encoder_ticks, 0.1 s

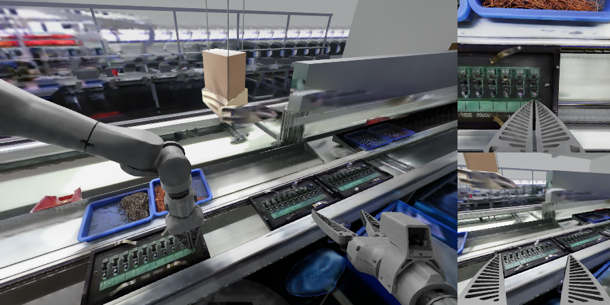R joints -144 5 9 -166 5 -24 8, 215 -260 186, 93 0 -36, 0 -100 -1, 119. L joints -38 51 137 -127 -174 -8 57, 229 160 20, 0 -1 -100, 42 -91 1, 1. Base. Camera -116 26 595, 84 2 -54, 1 -100 -1
414,2105,2153,155,2108,1777,2136,119,1614,2625,3602,598,67,1953,2694,1,0,0,2048

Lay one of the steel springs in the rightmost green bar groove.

414,2105,2153,155,2108,1777,2136,119,1620,2619,3602,602,67,1949,2692,0,0,0,2048
